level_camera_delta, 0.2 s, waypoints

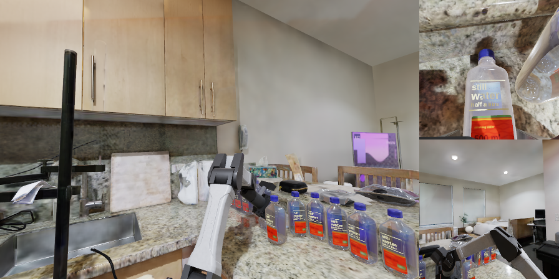R 266 347 798, 74 65 18, 27 -3 -96, 74. Camera 376, 0 -6 100, 100 3 0

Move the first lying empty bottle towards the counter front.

R502497502502499501478
